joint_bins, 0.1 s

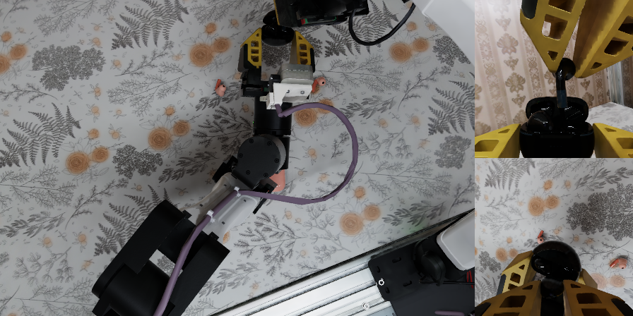R joints 8 102 102 -68 -15 19, 394 -191 213, 30 31 -90, -5 -94 -34, 15. L joints -62 146 86 82 -33 21, 392 -172 161, 87 -38 31, -36 -92 -13, 49. Camera 133 -6 762, 18 -8 -98, -36 -93 1

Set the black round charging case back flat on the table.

131 125 124 131 135 144 27 128 128 128 128 128 128 119
